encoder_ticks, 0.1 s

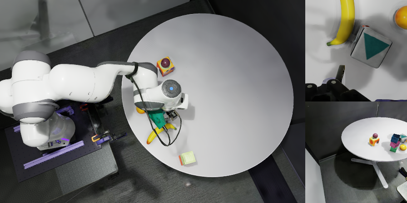R joints -12 8 -4 -127 3 133 -33, 518 -142 220, -2 4 -100, -26 97 4, 88. Camera 346 -398 1423, 11 25 -96, 92 -39 0
1907,2135,2007,609,2088,3559,1669,88

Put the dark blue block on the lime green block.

1935,2085,2024,540,2055,3599,1707,88
